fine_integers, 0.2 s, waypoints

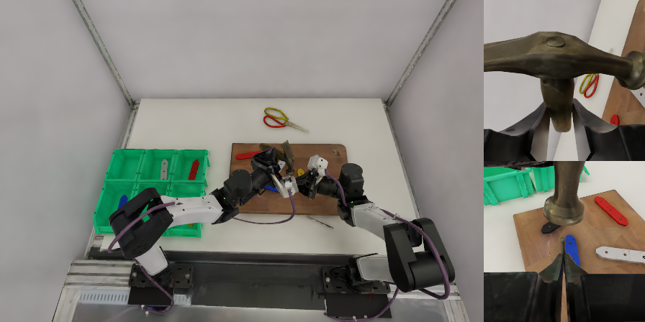R 275 -107 139, 35 93 -13, 94 -35 0, 4. L 329 -52 226, 71 -70 0, -31 -32 -90, 25. Camera -153 13 975, 52 4 -85, 3 -100 -3
27487,-10716,13926,-15777,-10930,-13890,441,32938,-5247,22552,-12139,16756,-20382,2476

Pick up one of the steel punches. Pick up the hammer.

27339,-10499,14084,-15824,-10811,-13777,0,32439,-4710,22297,-12230,16865,-20237,0
